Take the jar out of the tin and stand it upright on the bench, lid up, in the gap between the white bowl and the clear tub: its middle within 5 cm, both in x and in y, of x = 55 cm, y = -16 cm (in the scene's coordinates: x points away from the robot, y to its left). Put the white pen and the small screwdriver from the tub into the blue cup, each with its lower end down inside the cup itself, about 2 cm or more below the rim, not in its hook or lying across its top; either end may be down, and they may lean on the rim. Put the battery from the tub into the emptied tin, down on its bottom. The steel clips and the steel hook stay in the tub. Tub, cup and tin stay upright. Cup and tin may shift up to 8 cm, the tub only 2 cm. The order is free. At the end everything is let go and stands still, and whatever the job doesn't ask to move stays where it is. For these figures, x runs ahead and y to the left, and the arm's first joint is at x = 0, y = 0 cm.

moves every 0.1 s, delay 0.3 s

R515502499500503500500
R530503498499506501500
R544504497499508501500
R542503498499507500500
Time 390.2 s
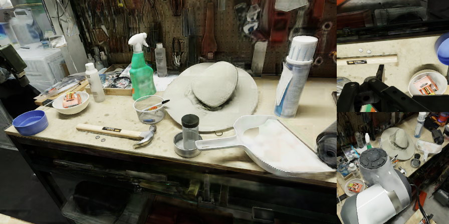C534 R394552371506599512407501536088e340474254

R545502499499507500500
R548502500498507500500
R554502499498508500500
R546501499498506500500
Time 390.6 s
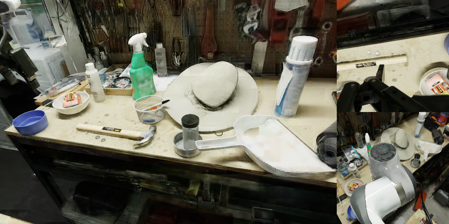C534 R404554369505599511410499544088e341472258

R547502499498506500500
R549502499498507499500
R554503499498508499500
R546502499498506499500
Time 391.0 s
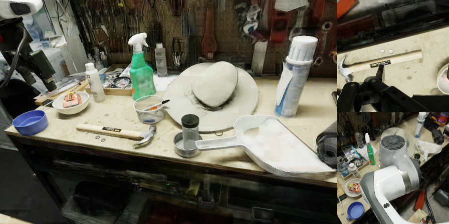C534 R416555368504599510414498551088e344468265

R547502499498506500500
R550502498498506500500
R555503498498507500500
R546502498498506500500
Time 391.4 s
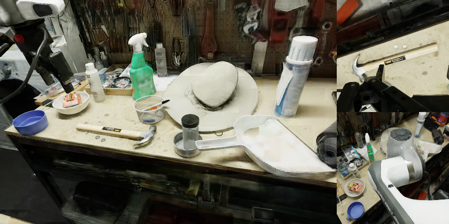C534 R427557368504600509419498558088e348465272

R547503499498506500500
R548503500498507500500
R553503499499508500500
R544502500499506501500
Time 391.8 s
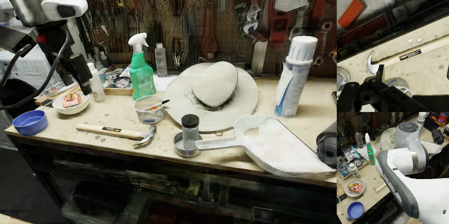C534 R440558366504600507424499564088e353463280

R546503501499506501500
R548503501499507501500
R553503500500508501500
R544503501500506501500
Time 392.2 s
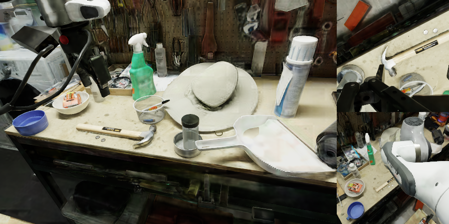C534 R452559365505600505429500570088e359462288

R546503500499506501500
R548503501499507501500
R553503500499508501500
R544503500499506502500
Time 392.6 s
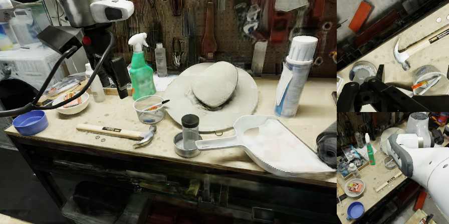C534 R464561364504600504435500576088e365462297

R545504499499505502500
R546504499499505502500
R550504498499506502500
R541503498498504503500
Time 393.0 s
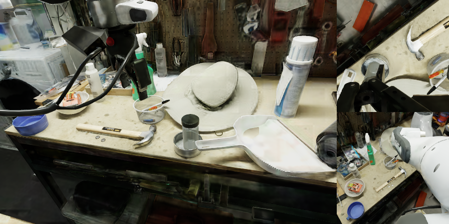C534 R476562364504600504441500581088e372463305

R542505498498505503500
R544507499498506503500
R545508499498506503500
R540507499498505503500
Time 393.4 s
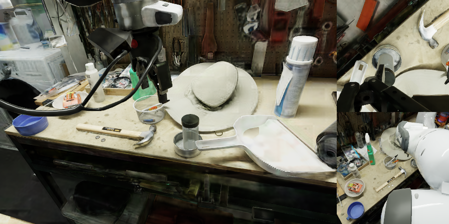C534 R488564363504600503446500584088e379467314

R534510499499506503500
R527512500499506503500
R522512500499506503500
R517510500499506503500
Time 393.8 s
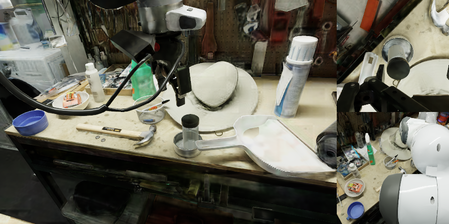C534 R499567362503600501453500588088e387471321

R514507501499506503500
R512505501500506502500
R511503501500505502500
R510503500500505502500
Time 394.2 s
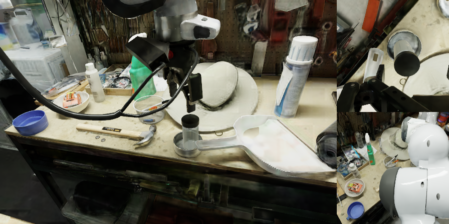C534 R504572361502600500457501590088e391475325

R509503500500505502500
R508502500500505502500
R506501501500504502500
R504499501500503502500
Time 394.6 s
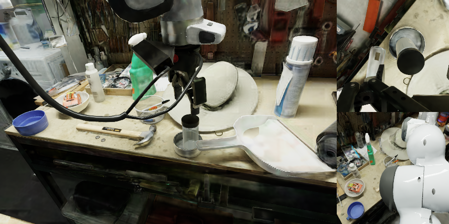C534 R506574361502600500460501592088e394477327

R503497501500502502500
R502496500
R502496500
R501497500
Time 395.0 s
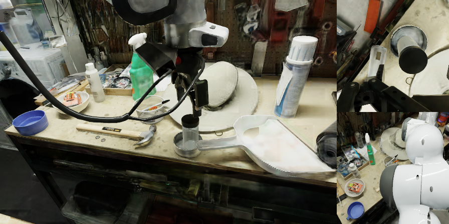C534 R507575361502600499462501593088e395479328

R502498500
hold
hold
hold
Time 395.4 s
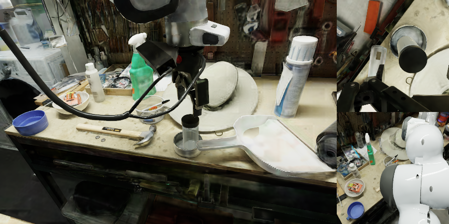C534 R508574361500600499463501593088e395479328

hold
hold
hold
hold
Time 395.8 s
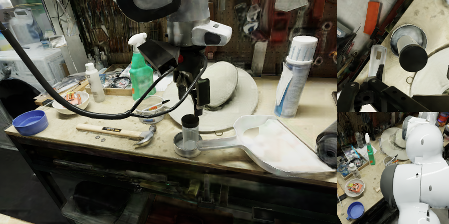C534 R508574361500600499463501593088e396480328

R499508501
R500516503
R501524504
R502529505
R504530505
R504529504
R503524502
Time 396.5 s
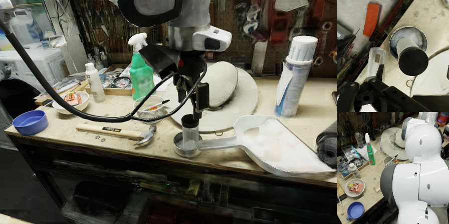C534 R508579362498600499464500593088e397481329

R502519501502499498500
R502513501502499498500
R501509501502498498500
R501505501502498497460
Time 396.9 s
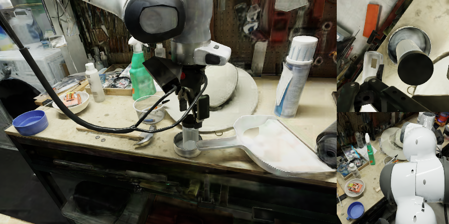C534 R508586363498600498465501594088e399484332

R501504501502498497460
R501503501502498497460
R500503501502498498460
R500503501502498498460
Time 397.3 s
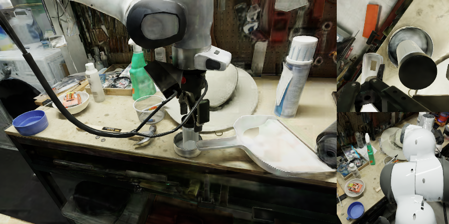C534 R509587363498600498465501594077e400484332

R499502501502498498460
R498501500501498499460
R498501500501499499460
R498501500501500500460
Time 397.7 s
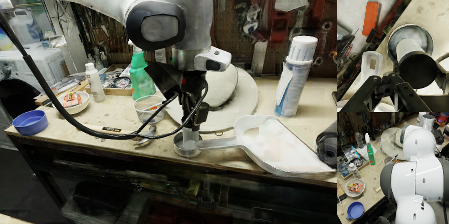C534 R509588363499600499464501593050e400484332

R498501500
hold
hold
hold
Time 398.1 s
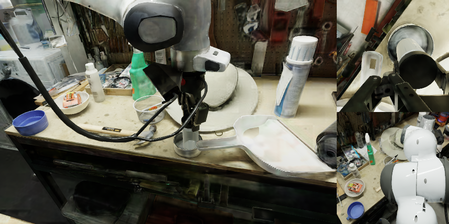C534 R509588363500600500464500593050e399483331

R499492500
R499483500
R499460500
R499438500
R499419499
R500409496
R500431493497501500490
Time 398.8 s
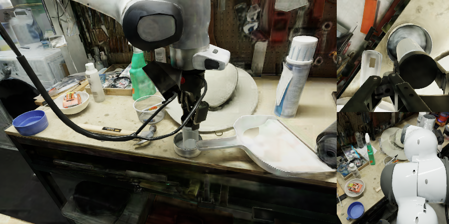C534 R509584364500600502463499593050e398482329

R501457491496502500490
R501480491495502501490
R502492491494503501490
R503494492494503501490
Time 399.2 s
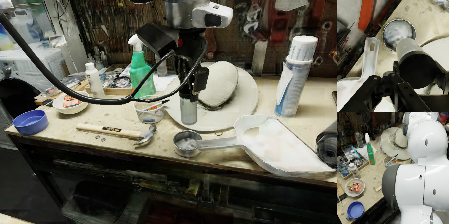C534 R508563365501600505461496592050e395478326

R504494492495502501490
R505493495496502500490
R505495497497501500490
R503497499
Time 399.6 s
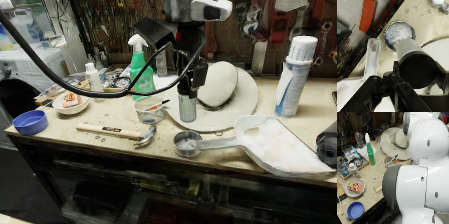C534 R507562364500600502462498593050e394477325

hold
hold
hold
hold
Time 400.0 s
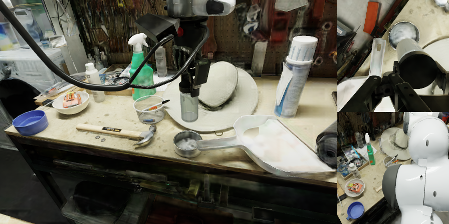C534 R509561363499600500463500593050e395478326

hold
hold
hold
R486498508501504500490
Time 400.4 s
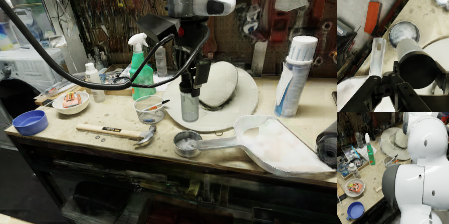C534 R509561363500600499463500593050e395478327

R474497516501508500490
R462495523501511500490
R465495519501509500490
R462495518501509499490
R460496517502511499490
R457497519502512499490
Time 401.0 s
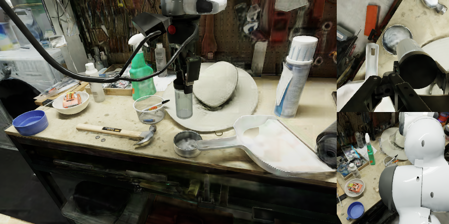C534 R503560369499600498472502596050e392477327

R465498515503509499490
R464499517503509498490
R462501518503510498490
R458501522503512498490
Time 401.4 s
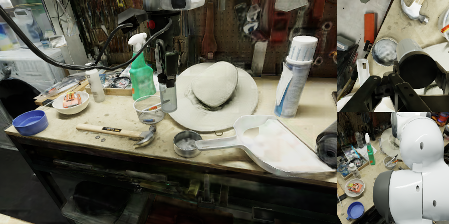C534 R492559375498600497482503598050e386473325

R465501518503509498490
R463501520503509498490
R462502520503510498490
R457502523503511498490
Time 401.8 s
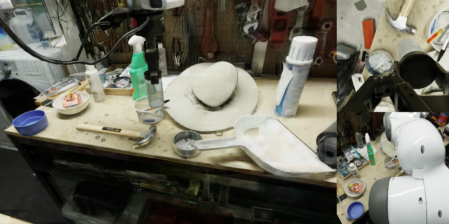C534 R483559381498600497493503600050e382470323

R465502519504508498490
R463502520504508498490
R462502520504510499490
R457503523503511499490
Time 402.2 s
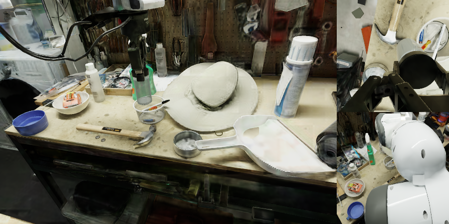C534 R473559388499600497504503600050e378468321

R465502519503508499490
R464502520503508498490
R463503520503510498490
R458503523503511498490
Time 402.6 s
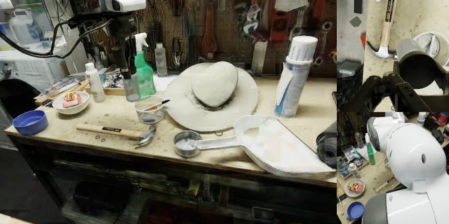C534 R463560394498600497514503599050e375467320

R465503518503509498490
R464502519503509498490
R463502519504510499490
R458503522504511499490
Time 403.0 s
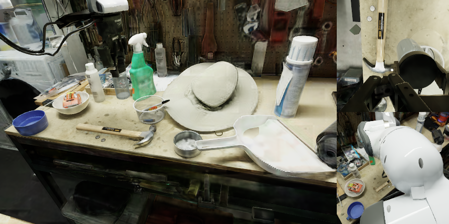C534 R453560401499600497524503597050e372466319

R466502518503508499490
R465507518503510499490
R465513519503512499490
R462518521503514499490
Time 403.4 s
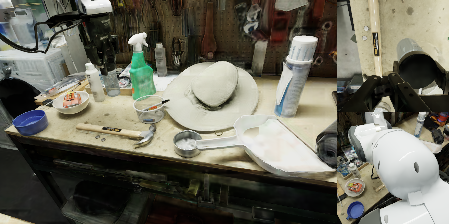C534 R443561407499600497535503594050e370465319

R470514516503510499490
R477523512503505499490
R484533509503502499490
R486541507503501499490
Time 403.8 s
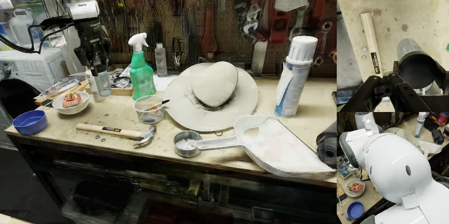C534 R434565413499600497546503589050e369465319

R488536507
R490534506
R492529506
R494526505503500500490
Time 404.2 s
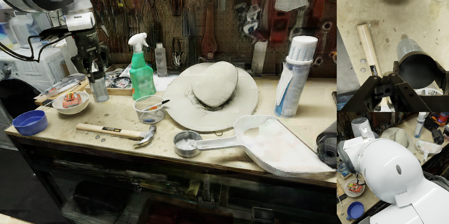C534 R430574414500600498548502588050e369466321

R494522504503500500490
R493519504503500501490
R493516504504501501490
R493514505504501501490
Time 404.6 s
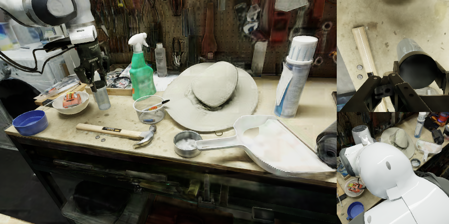C534 R430581415501600497547502588050e369467325

R493513505504500501490
R493513505504500501490
R493513504504500501490
R493511504504500502490
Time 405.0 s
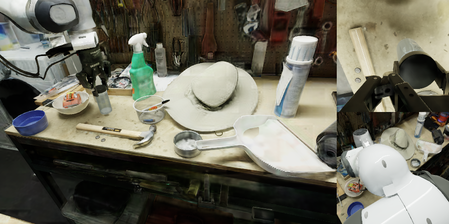C534 R430585415501600497548502588050e370468326

R493508504503500502490
R493505504504500502490
R494503504504500501490
R494503505504500501490
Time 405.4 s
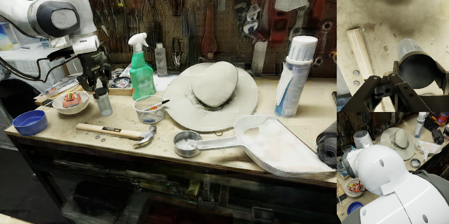C534 R430588415501600497548502588050e370468327

R494503504504500501490
R494502502503500501490
R496501500
R498500499
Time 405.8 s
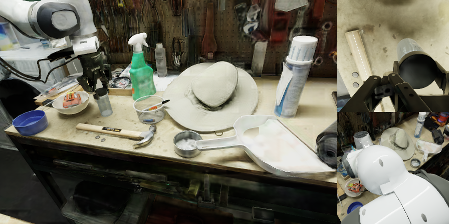C534 R429588416501600498548501588050e370468328

R499499498
R499499498
R499499498
hold
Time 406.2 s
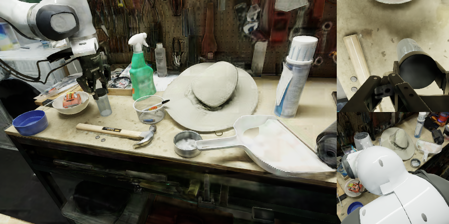C534 R429589416500600500549500587050e370468327

hold
hold
hold
R500499500500500500519
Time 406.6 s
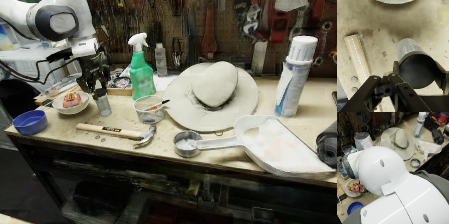C534 R428589416500600500548500588050e370468327

R500499500500500500519
R500499500500500500519
R500500500500500500513
hold
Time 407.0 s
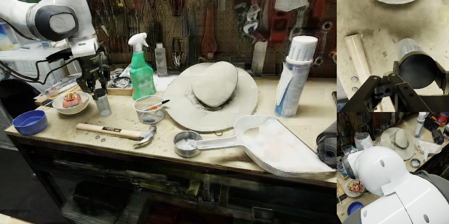C534 R428589416500600500548500588056e370468327

R500502499
R500502499
hold
hold
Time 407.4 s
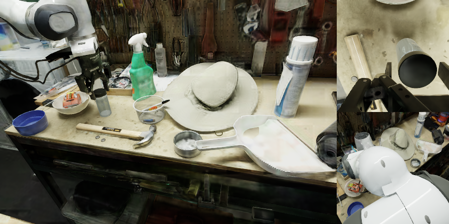C534 R428588416500600500548500588069e370468326

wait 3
R501479501
R502458501
R516453498
R529456494
R535469491
R542486489497500500500
R545498490496499500500
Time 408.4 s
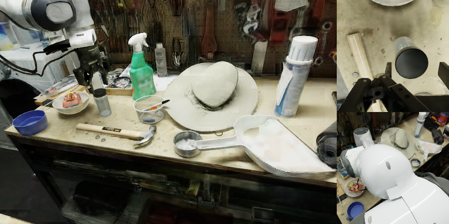C534 R431578416499600503548498588069e369467323

R546505493496499500500
R548509496497500500500
R550509498
R549509499
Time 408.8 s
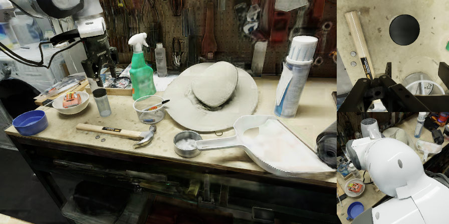C534 R443574412500600502548498588069e372467323

R550508499
R549507499
R547507499497500501500
R535505501497500501500
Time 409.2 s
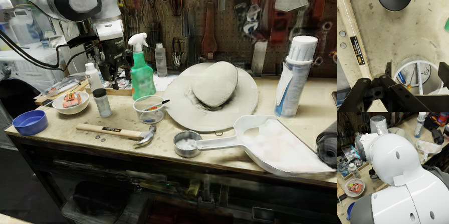C534 R457577410501600502548498588069e376470328

R531505502
R526504502
R524503502
R522502501
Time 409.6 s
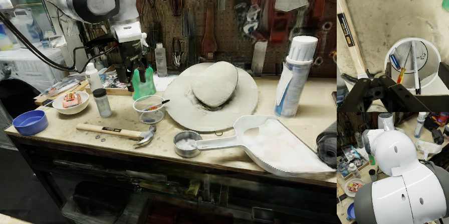C534 R468578408501600502548498588069e381474332

R519502501
R517502502
R515502502
R514502502
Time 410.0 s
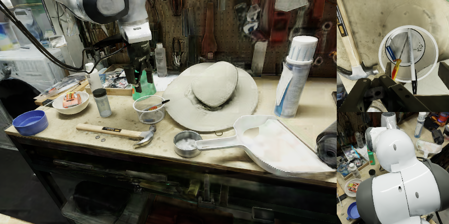C534 R474579407501600502548498588069e384476334

R513502502
R512502501
R509501502
R507501502
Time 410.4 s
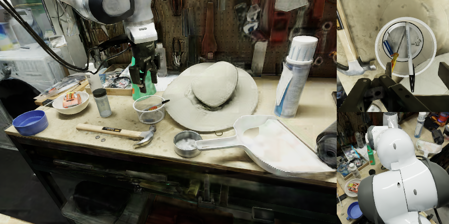C534 R477580407501600502548498588069e386478336

R504500502
R503500502
R503500502
R503500502
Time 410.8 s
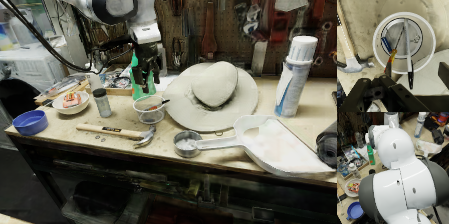C534 R479580407501600502548498588069e386479336

R503501502
R502501502
R501501501
hold
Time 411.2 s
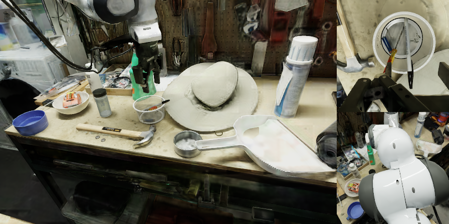C534 R479580407500600501548500588069e387479337

hold
hold
hold
hold
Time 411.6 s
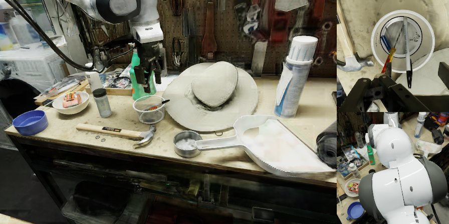C534 R480580407500600500548500588069e387480338

hold
hold
R499514499500499500460
R499528499500497500460
R500536498500497500460
